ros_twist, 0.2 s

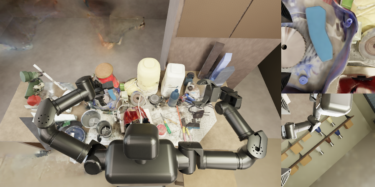R 282 -260 559, -16 95 28, 64 -11 76, 94. L 442 270 181, 5 -16 -99, -97 -24 -1, 90. Camera -88 2 1229, 49 0 -87, -1 -100 0

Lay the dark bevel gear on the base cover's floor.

right_twist: {linear: {x: 0.000, y: 0.000, z: 0.000}, angular: {x: 0.00, y: 0.00, z: 0.00}}
right_gripper: {position: 0.094}
left_twist: {linear: {x: 0.007, y: 0.001, z: 0.014}, angular: {x: 0.01, y: -0.02, z: 0.00}}
left_gripper: {position: 0.090}
